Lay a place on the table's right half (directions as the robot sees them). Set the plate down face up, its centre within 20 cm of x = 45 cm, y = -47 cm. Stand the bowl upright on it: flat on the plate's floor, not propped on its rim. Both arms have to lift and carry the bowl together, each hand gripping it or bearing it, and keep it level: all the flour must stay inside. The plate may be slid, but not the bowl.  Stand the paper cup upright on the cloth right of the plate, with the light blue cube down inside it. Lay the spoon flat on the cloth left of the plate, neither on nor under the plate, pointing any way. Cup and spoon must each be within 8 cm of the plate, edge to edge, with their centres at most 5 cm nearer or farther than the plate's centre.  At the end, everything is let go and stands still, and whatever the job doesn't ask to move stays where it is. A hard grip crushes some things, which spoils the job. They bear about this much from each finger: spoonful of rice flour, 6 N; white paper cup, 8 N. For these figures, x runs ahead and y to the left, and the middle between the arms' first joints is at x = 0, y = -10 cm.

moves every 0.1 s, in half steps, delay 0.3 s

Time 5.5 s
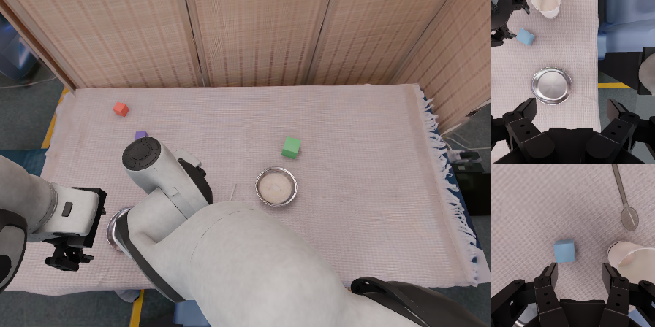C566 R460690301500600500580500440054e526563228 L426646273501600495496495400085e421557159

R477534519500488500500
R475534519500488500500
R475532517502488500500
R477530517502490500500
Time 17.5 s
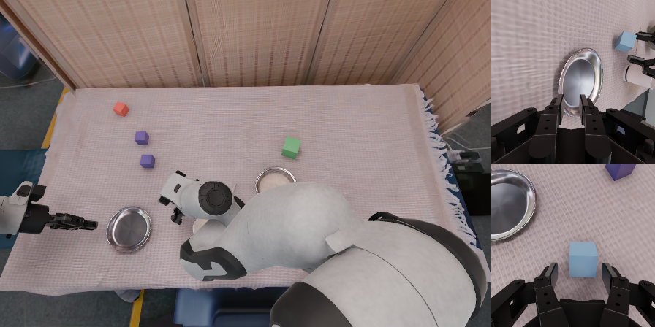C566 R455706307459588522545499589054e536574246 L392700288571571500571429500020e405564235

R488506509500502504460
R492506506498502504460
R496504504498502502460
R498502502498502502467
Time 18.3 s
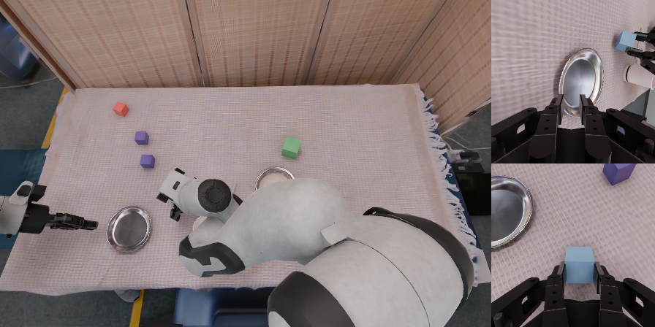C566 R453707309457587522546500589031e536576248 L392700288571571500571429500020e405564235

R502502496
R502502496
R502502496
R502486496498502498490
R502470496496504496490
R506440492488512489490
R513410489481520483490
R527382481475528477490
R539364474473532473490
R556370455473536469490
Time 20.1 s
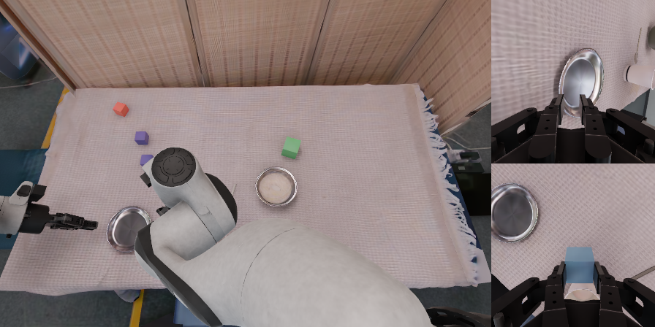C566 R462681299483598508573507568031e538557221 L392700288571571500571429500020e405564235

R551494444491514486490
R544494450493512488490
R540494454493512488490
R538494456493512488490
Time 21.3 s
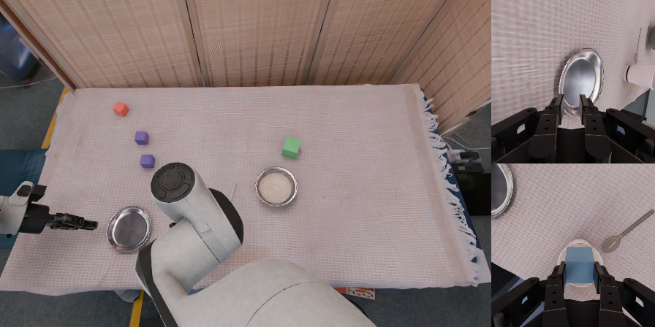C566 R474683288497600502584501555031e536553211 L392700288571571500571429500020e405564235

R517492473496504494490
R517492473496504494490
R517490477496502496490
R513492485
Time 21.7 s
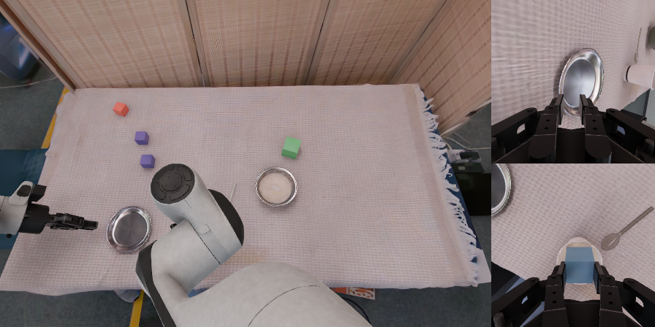C566 R475683287498600502584501554031e536553210 L392700288571571500571429500020e405564235

R510494494
R506498500
hold
R498504504
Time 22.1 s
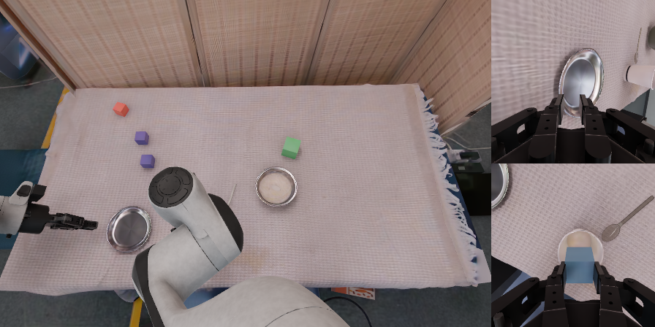C566 R476682284500600500585500552031e535553206 L392700288571571500571429500020e405564235

R496504502
R494504502
R494504502
R494504502
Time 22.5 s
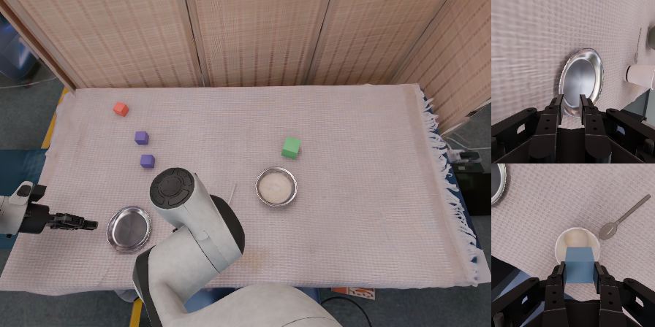C566 R478681283501600500585499552031e535552205 L392700288571571500571429500020e405564235

R494504502
R494504502
R494502502
R494500504
R494498504
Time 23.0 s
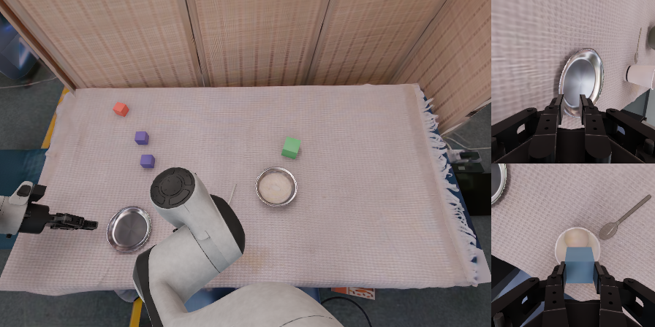C566 R478682283501600500585499553031e535552205 L392700288571571500571429500020e405564235

R496498504
R496498504
R498498502
hold
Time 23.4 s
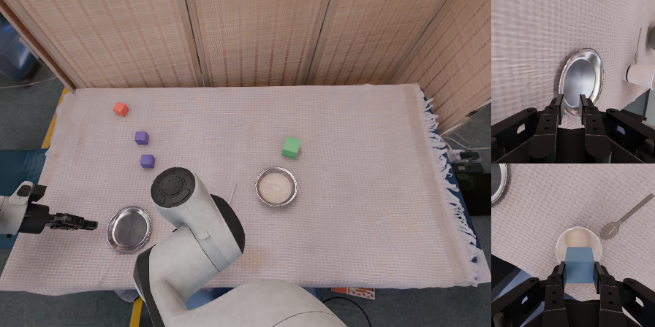C566 R478682283500600499585500553031e535552206 L392700288571571500571429500020e405564235

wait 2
R492516508 L502514500
R485532515 L506530500
R485546515 L508544500
R487554513 L510552502
R492552510 L512550507
R496544508 L512542509
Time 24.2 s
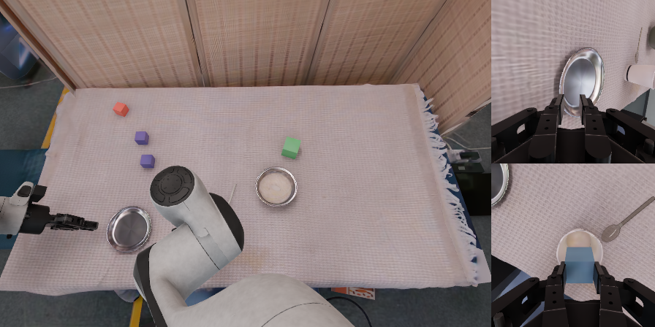C566 R477683284500600499584500554031e536553208 L393701287570571499571430500020e405564236

R496536508 L510532510
R496528508 L507524512
R496522508506502498490 L505520514506500500500
R496522506506502498490 L507520514506500500500
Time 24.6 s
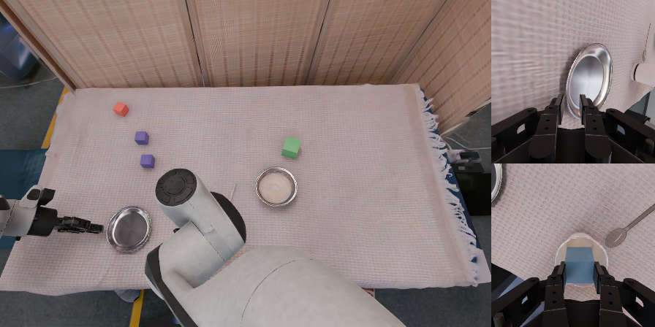C566 R476690284499600498584502554031e537555216 L394707286570571497571430501020e404566239

R498522506506502498490 L509522512506500498500
R498520504 L511524513506500498500
R500516504 L510522510
R500510504 L506518510
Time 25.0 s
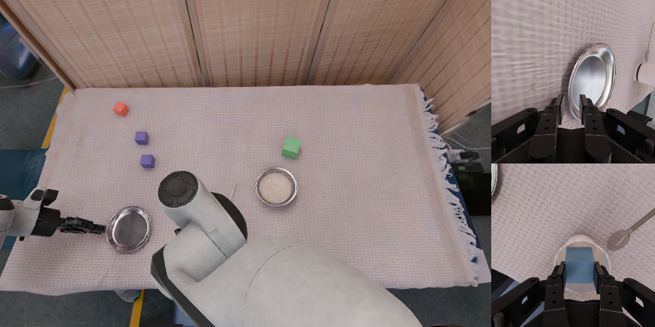C566 R475693285499600498584502554031e538556220 L395708286570571497572430501020e404567240

R500506504 L504514510
R500504504 L503510512
R500504506 L503510512506498498500
R500504504 L502510510
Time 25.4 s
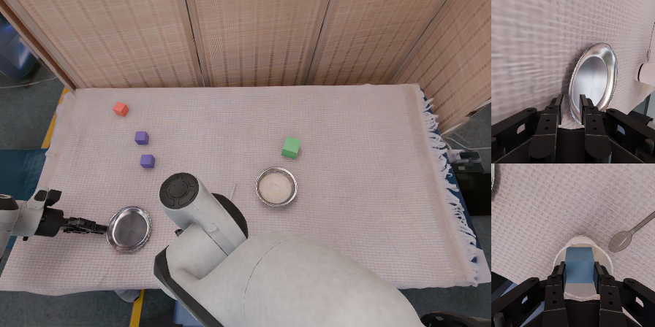C566 R475695285499600498584502553031e538557222 L396710286570571497571430501020e404568241

L502508506
L500504504
hold
L496498504
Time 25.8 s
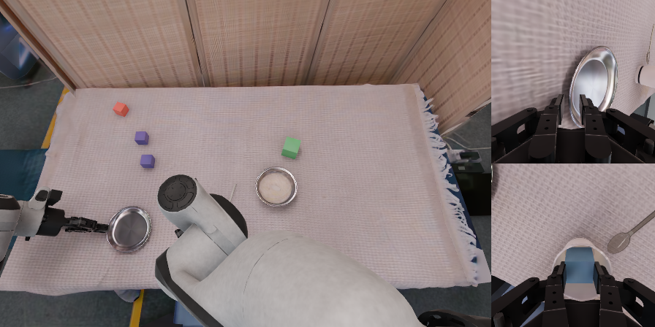C566 R475695285500600500585500553031e538557222 L396711287570571499571430500020e404568241

L496498504
L496498502
hold
hold
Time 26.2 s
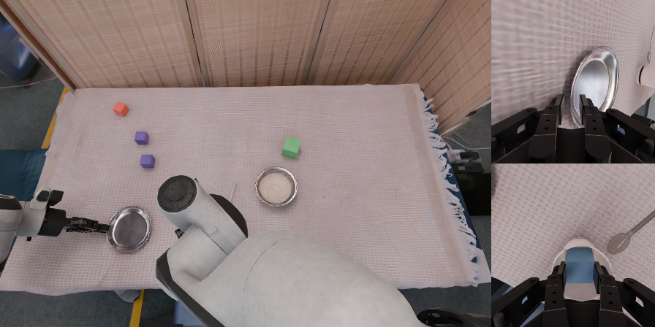C566 R475696286500600501585500553031e538557222 L397711287570571499571430499020e404569242

hold
hold
hold
hold
hold
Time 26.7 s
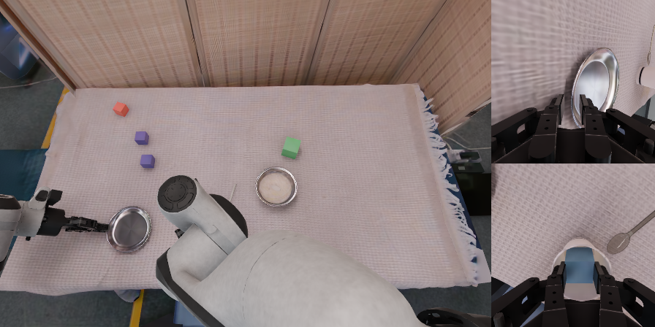C566 R475696286500600501585500553031e538557222 L396711288570571500571430499020e404569242

R500498498500500500514 L510498500
R500498498500500500505 L518498499
R500498498500500500505 L526498499
L530498499
R500484498 L524498497
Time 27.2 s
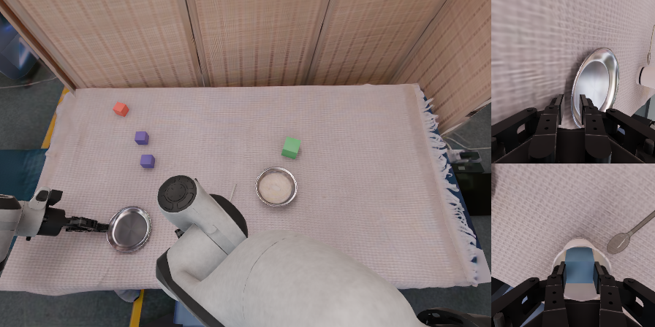C566 R475696286500600501585500553031e538557222 L396711288570571500571430499020e404569242

R500468498 L518498495
R504442498498502500500 L510496494498496502480
R510418500498504502500 L508496494498496504480
R544422508498506502500 L506496494498496504484
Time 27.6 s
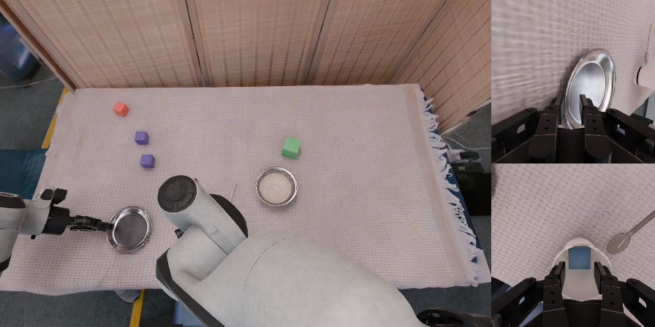C566 R475696286500600501585500553036e538557222 L399711288571570499570429498020e404569242

R575436515498508504500 L506496494498496504493
R599454519498510506500 L508494496498498502495
R588476508498508504500 L506494496500498502495
R592486506498508504492 L504482498500498502495
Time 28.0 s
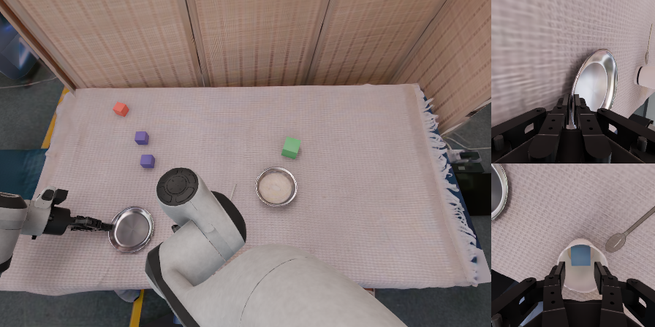C566 R474689287497600501586502550036e537555216 L399712288571570499570429499005e404569242

R592490506496510506492 L500470498
R598492510498510508495 L498460498
R584492510498508506500 L498464498
R586492512498508506500 L508448496
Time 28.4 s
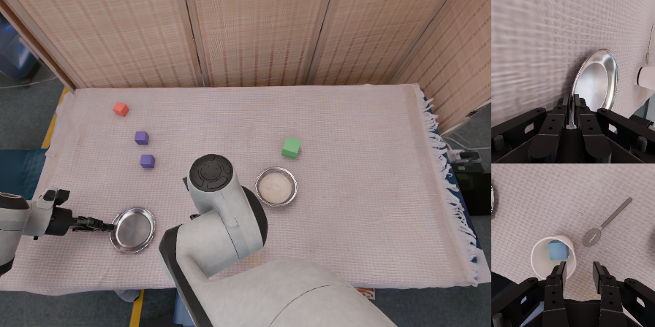C566 R486684291494600501589505546033e538553208 L401711288571571499571429500005e405568242

R584490512498510508500 L518436493
R591490514498510510500 L527420489
R578490510498508510500 L523428489
R580490510498508510500 L533424485
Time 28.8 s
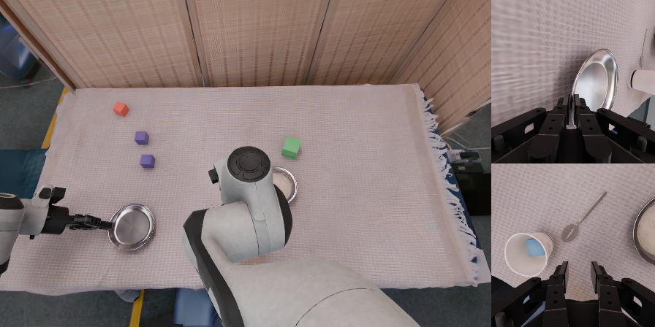C566 R498684294491600500591509541028e539552206 L401707289570571501571430501005e407565238

R582490510498508510500 L543422484
R588488512497510512500 L553420482496506498495
R572488507496508510500 L545432482498506498495
R574488507496508510500 L555438482498506498495
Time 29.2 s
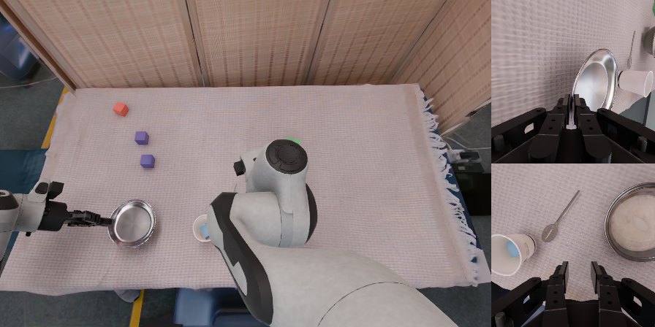C566 R510684298486599501593512535028e541552206 L405698290570572502572430501005e409560230

R574488509495508512500 L563444483
R581486516495510514500 L573446481
R565486515495508514500 L561458485
R567486519493508516500 L565470487
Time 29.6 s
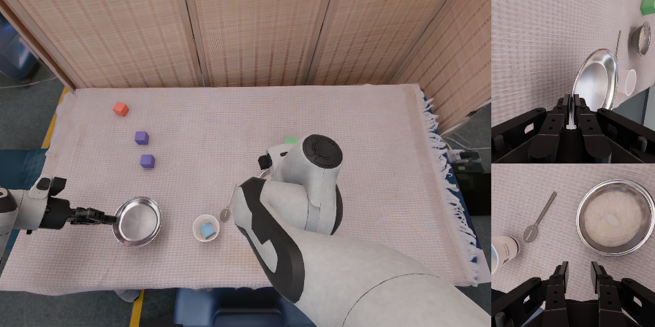C566 R523684301483599502594516529028e543552207 L413688289570571502571430500005e413555220

R567486523493508516500 L571482489
R573490529493508518500 L580488492
R559492527495506518500 L568492495
R563494529495506518500 L572492497
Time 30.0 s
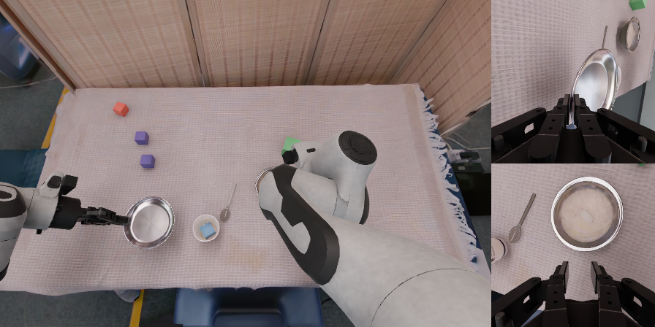C566 R536683303480598502595519523028e546552207 L424683287571570500570429500005e415553213

R565494531495508520500 L574492499
R572494535493510520500 L582492500
R557494531495506518500 L568494499
R561494533495506518500 L570494499
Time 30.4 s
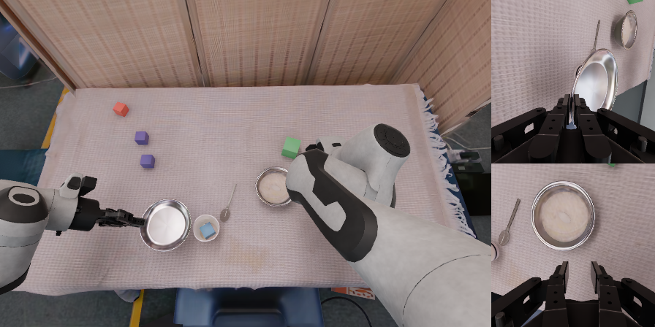C566 R546682305477597502596522519028e549552209 L434683286571571499571429500005e417552209

R564494535495506520500 L574494501
R574492537495508520500 L584492502
R560492535495506518500 L570492503
R564492535495506520500 L574492501
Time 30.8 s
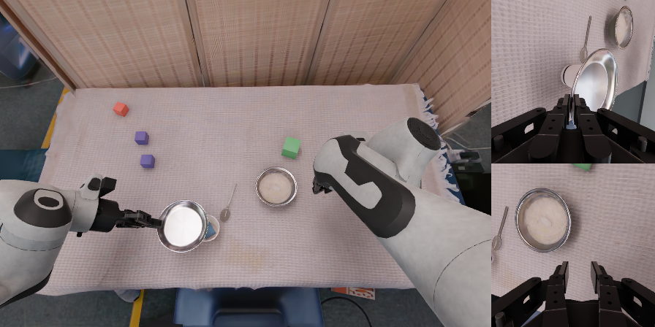C566 R558682309473596501596527512028e554554214 L447683285570571499571430500005e420551207

R566492537495506520500 L576492503
R576490540495508520500 L584492504
R562490537497506518500 L570494503
R556492535497504516500 L576494503
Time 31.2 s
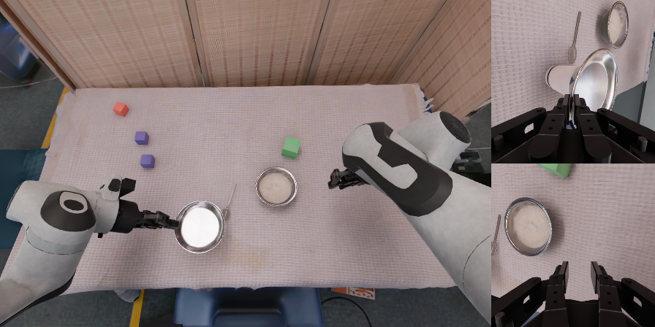C566 R569682312468595501595532506028e559556218 L458683285570571499571430500005e422551206

R549492532497502516500 L580494504
R549490532497502516500 L592494504
R537490526497500514500 L574494505
R523490521499498512500 L578496508
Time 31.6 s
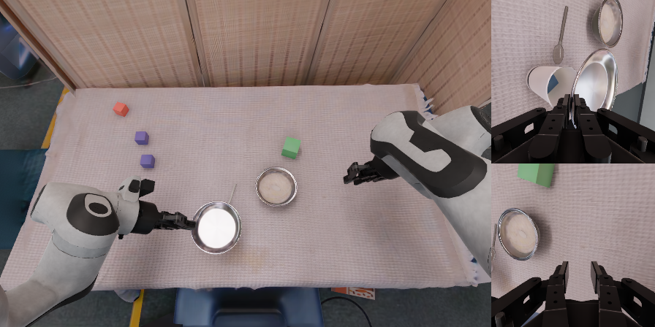C566 R580682316464593501593536500028e565559222 L470683284570571499571430500005e424551206

R507490514500496510500 L582496512
R497490512502496508500 L593496514
R496488510502496508500 L579496516
R496486510502496508500 L585500518
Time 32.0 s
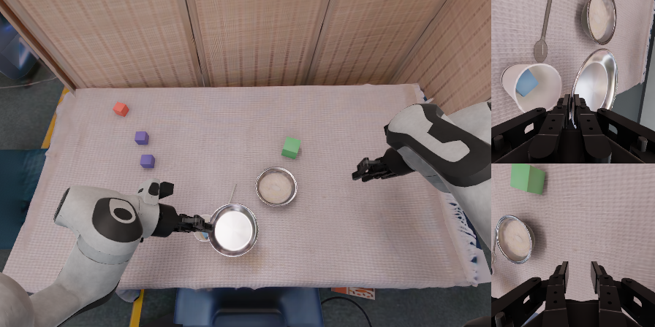C566 R586682318462592501592538497028e568561225 L479682283570571499571430500005e426551205

R496488510502496508500 L591502520
R498492508502498506500 L603504521
R498496506 L585506520
L591510518
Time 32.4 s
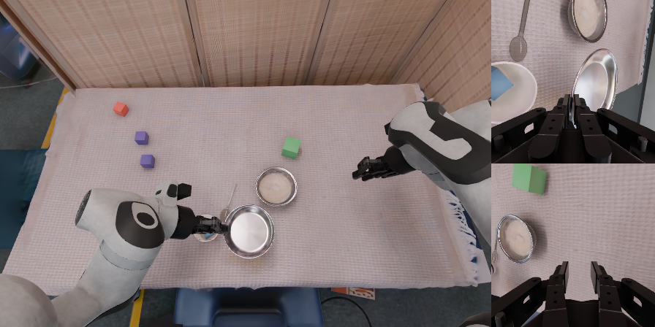C566 R586681318460592500592540499028e569561225 L491681282570572500572430500005e429551205

L595514520
L605516521
L589514520
L587530520
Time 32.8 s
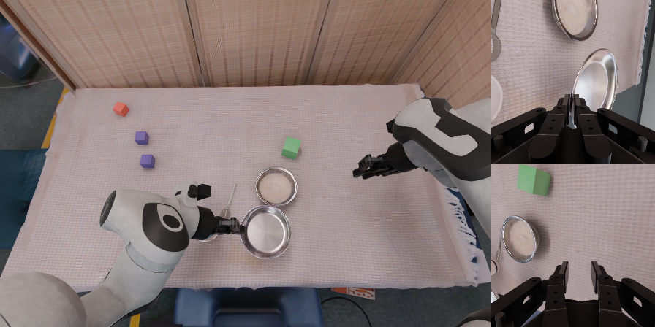C566 R586681319458591500591542499028e569562226 L502682281570572500572430500005e432552208

L587546520
L591560520
L577552520
L575564521
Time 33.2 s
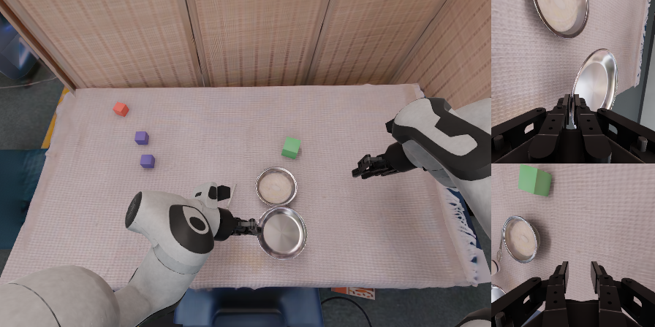C566 R585681320458591500591542500028e570562226 L513683281569572500572431500005e437553212

L573572525
L573578525504504496495
L567568525502504496495
L559566523502504496495
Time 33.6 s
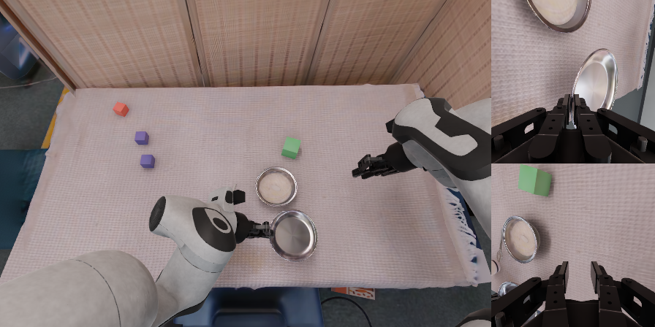C566 R586681319458591500591542500028e570562226 L521691280569572499572431502005e443557220

L551560524504504494495
L545554526504504494495
L541548524504504494495
L537540524504504496495
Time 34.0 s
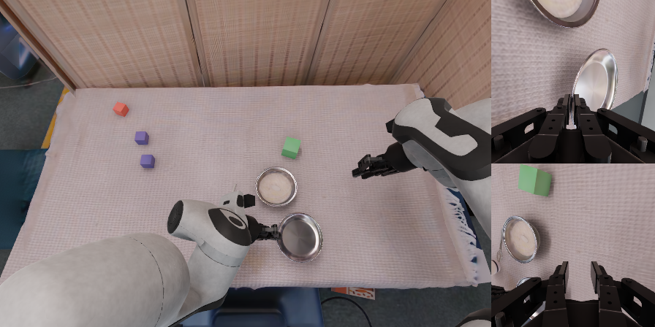C566 R586681319458591500591542500028e570562226 L527700280569573499573431502005e448562227

L535534524504502496495
L533528524504502496495
L531526521504504494495
L527526521506504494495
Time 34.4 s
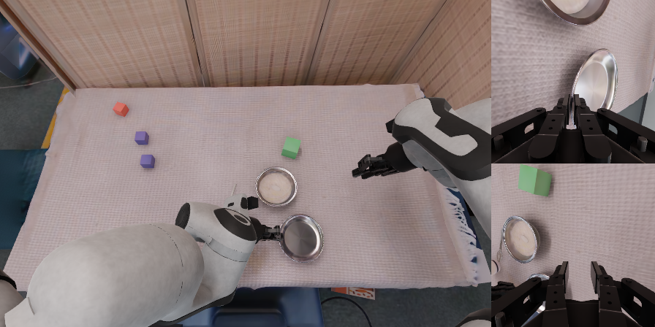C566 R586681319458591500591542500028e570562226 L529705280569572499572431502005e451565232

L525528521506504494495
L525522521504504494495
L525516521504504494495
L525510523504502494495
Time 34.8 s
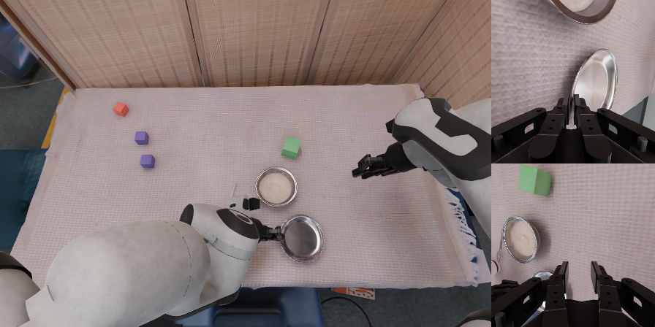C566 R586681319458591500591542500028e570562226 L530709280569573499573431502005e453568234

L523506523504502494495
L523506523504502494495
L523506521504504494495
L519506519504502496495
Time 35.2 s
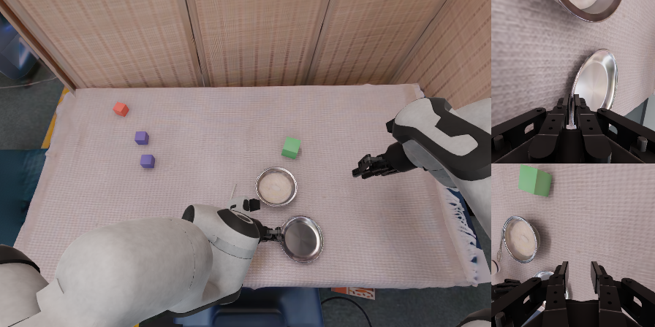C566 R586681320458591500591542500028e569562226 L530710280569573499573431502005e454569235

L513506513
L508504506
hold
hold
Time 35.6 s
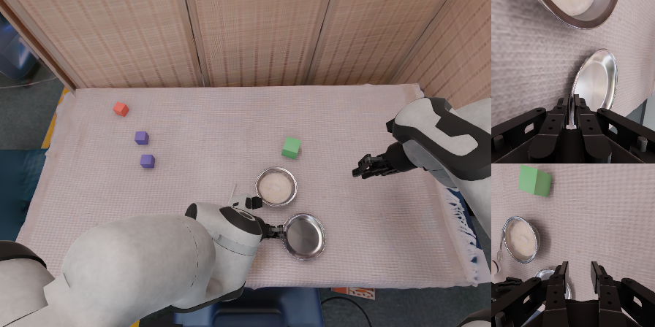C566 R586680320458591500591542499028e569562226 L532711282570572500572430500005e454570237

hold
L496498498
L496498498
L496498498
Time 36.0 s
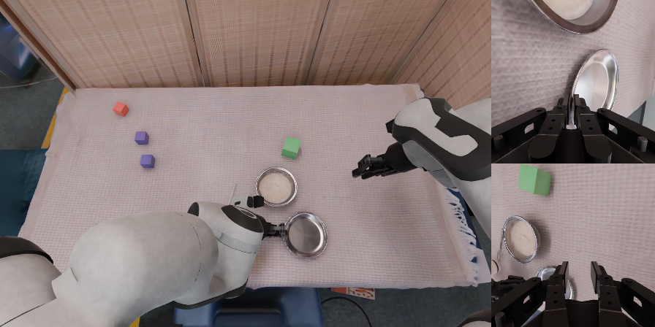C566 R585681319458591500591542499028e569562226 L533711283570571500571430500005e455571238

L498498496
L498498496
L498498496
L498498496
L498498496
hold
R482510501 L498498498500502500515
R460518500 L498498498500502500515
R434528499 L498498498500502500514
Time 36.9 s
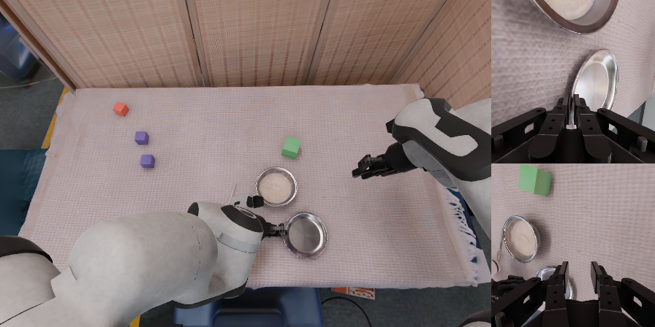C566 R585680319458591500591542499028e569562226 L533711283570571500571430500005e455571238

R414534500
R416530500
R414530500 L488494499
R414530500 L478490497
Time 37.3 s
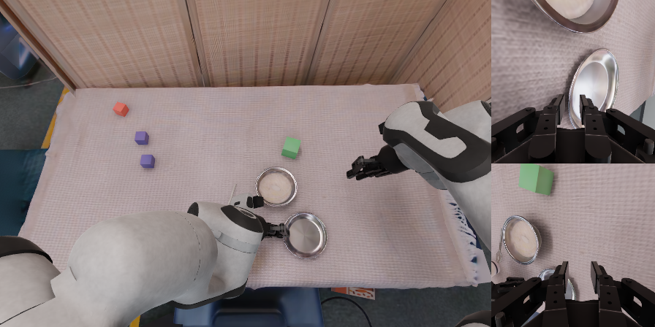C566 R581683319458591500591542500028e568562226 L533711283570571500571430500020e455571238

R422526498 L474486497
R420528498 L468470499
R416530500 L466452498
R424528501 L470446499
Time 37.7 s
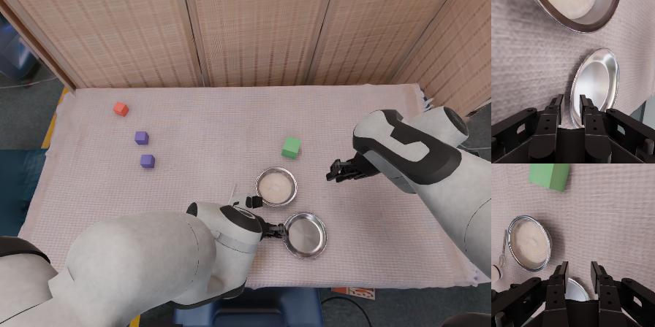C566 R569688319459591499591541500028e566561227 L533711283570571500571430500020e454571238

R432526501 L467438519498500508500
R442524503 L466434538497498516500
R452522504 L468436553497498522500
R470516507 L461452570499496524508
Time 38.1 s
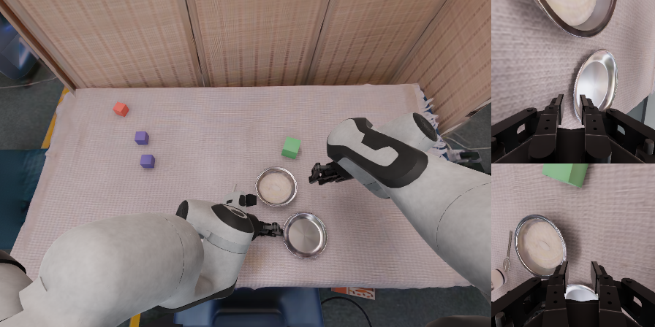C566 R556692319459591500591541500028e563561228 L527707284570572500572430498020e451567235

R482514507 L458468580499494524508
R492510508 L456482590499494524505
R496510510 L466492579499492520500
R496508508 L470494583499492518500
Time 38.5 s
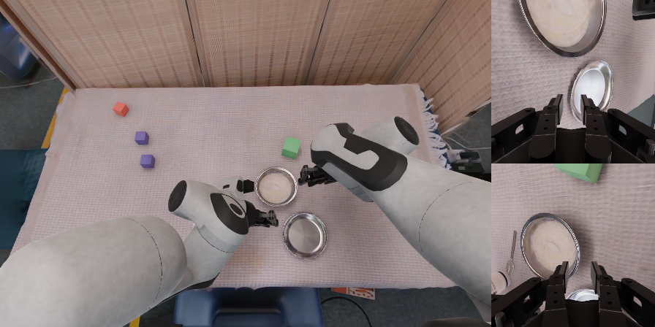C566 R550694318459591500591541500028e561561229 L523700289564577498577436497023e447563231

R496508508 L476496583499494518500
R496508508 L478498583499496518500
R498508508 L484500577497496516500
R498506508 L493504560497496512500
